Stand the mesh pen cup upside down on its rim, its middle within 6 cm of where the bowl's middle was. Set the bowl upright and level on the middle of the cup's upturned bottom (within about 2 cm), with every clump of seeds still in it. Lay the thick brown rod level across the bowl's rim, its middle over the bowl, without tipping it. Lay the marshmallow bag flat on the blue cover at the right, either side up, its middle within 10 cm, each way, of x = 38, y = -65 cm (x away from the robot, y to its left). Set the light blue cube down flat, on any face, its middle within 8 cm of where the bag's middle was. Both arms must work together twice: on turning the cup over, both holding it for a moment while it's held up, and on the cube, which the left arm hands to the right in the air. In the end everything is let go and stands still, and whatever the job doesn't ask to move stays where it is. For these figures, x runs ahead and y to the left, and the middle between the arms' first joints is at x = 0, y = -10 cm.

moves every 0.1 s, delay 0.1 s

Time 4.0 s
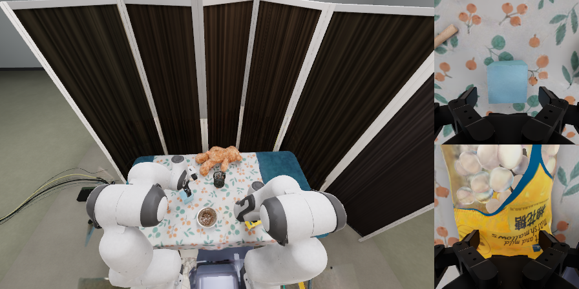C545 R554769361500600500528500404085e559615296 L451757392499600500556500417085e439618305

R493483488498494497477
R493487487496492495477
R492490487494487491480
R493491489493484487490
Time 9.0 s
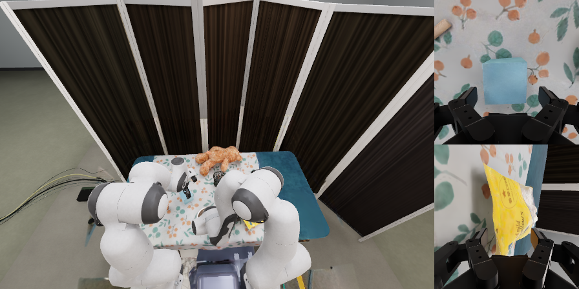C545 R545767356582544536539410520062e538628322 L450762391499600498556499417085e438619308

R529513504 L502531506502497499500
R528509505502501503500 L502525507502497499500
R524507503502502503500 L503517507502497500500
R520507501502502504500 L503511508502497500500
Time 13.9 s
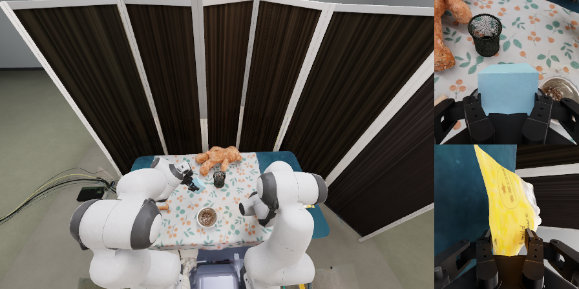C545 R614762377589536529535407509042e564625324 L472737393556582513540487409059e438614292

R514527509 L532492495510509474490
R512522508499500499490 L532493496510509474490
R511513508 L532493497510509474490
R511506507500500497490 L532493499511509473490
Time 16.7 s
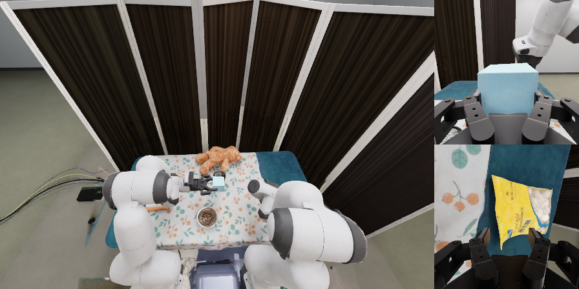C545 R594749374556581519578441523056e562614285 L504729390600500504504500400059e437627325

R500497491
R500499491
R500500492497499500500
R500500492497499500500
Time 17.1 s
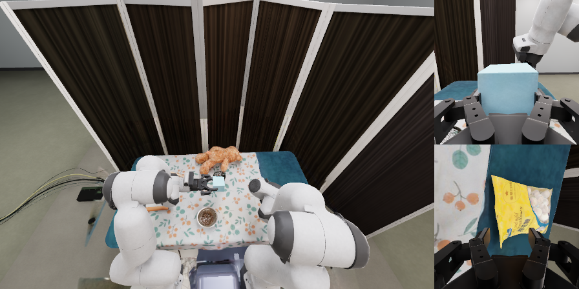C545 R594748373555582518578442523056e562614282 L504729390600500504504500400059e437627325

R500500494
R500499496
R500499497
R501499499
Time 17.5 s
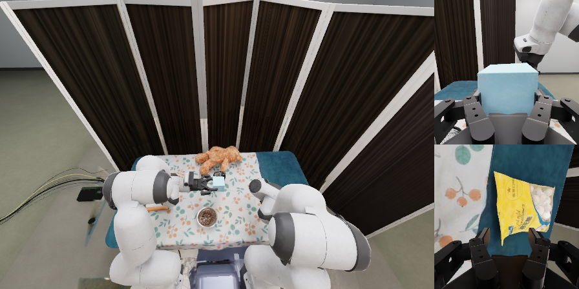C545 R594748372554582518579443525056e562614281 L504729390600500504504500400059e437627325

R502499499
R502499500
R502499500
R502499500
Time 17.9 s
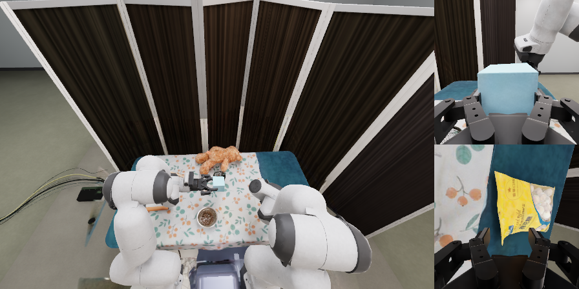C545 R594748372554582518578443525056e562614281 L504729390600500504504500400059e437627325

hold
hold
hold
hold
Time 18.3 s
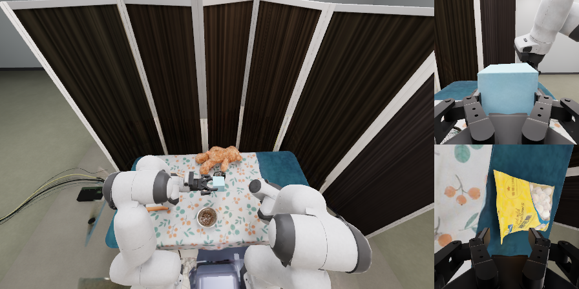C545 R594748372555582517578443525056e562614281 L504729390600500504504500400059e437627325

hold
R495498503499501504529
R490495505499501509529
R483491509498501516525
R478487513498500522517
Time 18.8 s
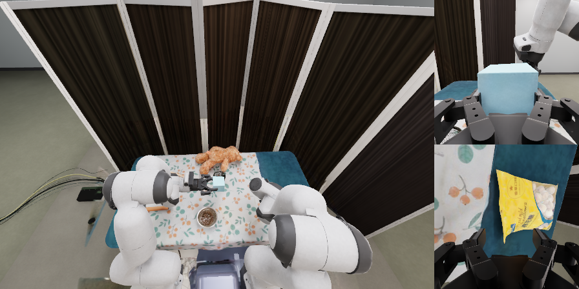C545 R593748371551585514581447524072e562614280 L504729390600500504504500400059e437627325

R473485516498500526509
R472484517499500527500
R472484517499500527500
R473484516499500527500
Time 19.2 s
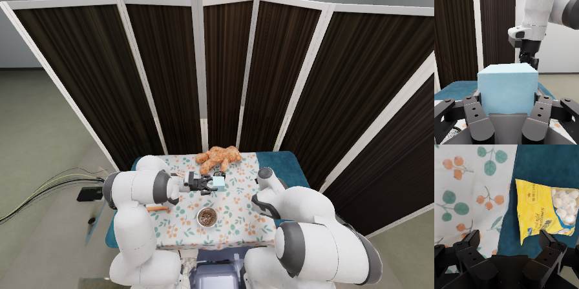C545 R583743375524597509593474525085e566614275 L504729390600500504504500400059e437627325

R474484515498501526500
R475484514497501526500
R475485514496502526500
R476485515496502526500
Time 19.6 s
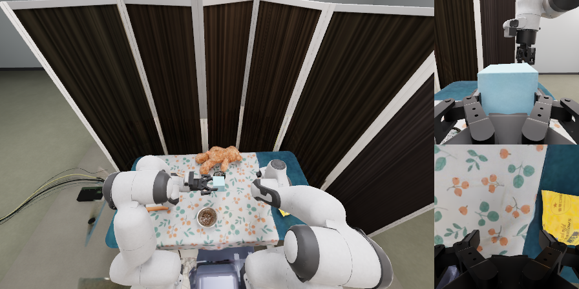C545 R573739378495600505597503524085e571615274 L504729390600500504504500400059e437627324

R477487515496502525500
R478488516496502525500
R479491516496502524500
R480494517495503524500
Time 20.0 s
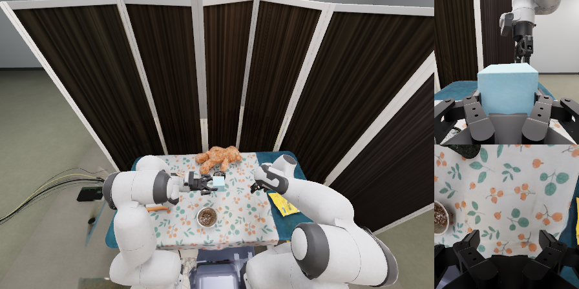C545 R564734379469595502593529522085e575615275 L504729390600500504504500400059e437627324

R481498517495503523500
R482500517495503523500
R483503517494502522500
R483505517494502522500
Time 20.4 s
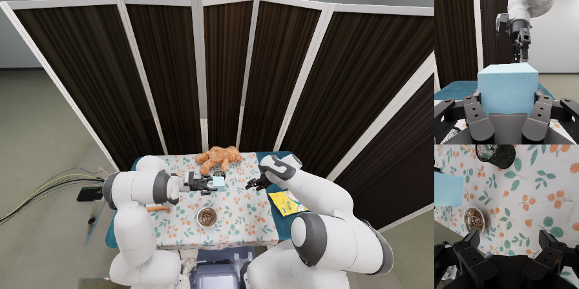C545 R552730382440580498578560519085e575615283 L504729390600500504504499400059e437627324

R484507517494502521500
R484509517494503521500
R484512516494503521500
R484514516493502521500
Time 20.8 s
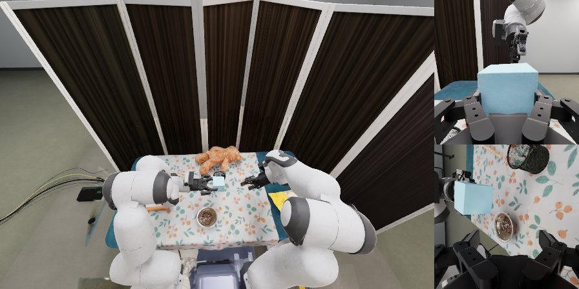C545 R541726384419559496558580515085e571615295 L504729390600500504504500400059e437627324

R484516515493502520500
R484517515493502520500
R485519514493502520500
R486520513492502520500
